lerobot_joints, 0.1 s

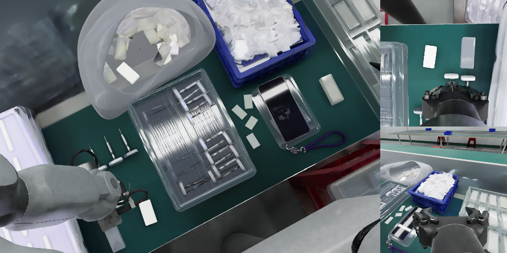R joints 83 -73 -86 115 5 -29 -79, 300 -449 216, 75 34 -57, 41 -91 0, 89. L joints 134 69 -37 -112 19 4 15, 304 247 19, 0 0 -100, -1 100 0, 5. Camera 170 102 1144, 18 -9 -98, -46 -89 0
{"right_j1.pos": 83.4, "right_j2.pos": -72.6, "right_j3.pos": -86.0, "right_j4.pos": 115.2, "right_j5.pos": 5.2, "right_j6.pos": -28.6, "right_j7.pos": -79.3, "right_grip.pos": 100, "left_j1.pos": 134.1, "left_j2.pos": 69.4, "left_j3.pos": -36.9, "left_j4.pos": -112.4, "left_j5.pos": 18.7, "left_j6.pos": 4.1, "left_j7.pos": 14.8, "left_grip.pos": 5}

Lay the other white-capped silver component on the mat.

{"right_j1.pos": 83.4, "right_j2.pos": -72.6, "right_j3.pos": -86.0, "right_j4.pos": 115.2, "right_j5.pos": 5.2, "right_j6.pos": -28.6, "right_j7.pos": -79.3, "right_grip.pos": 100, "left_j1.pos": 133.9, "left_j2.pos": 69.6, "left_j3.pos": -36.8, "left_j4.pos": -112.4, "left_j5.pos": 19.2, "left_j6.pos": 3.8, "left_j7.pos": 14.7, "left_grip.pos": 22}
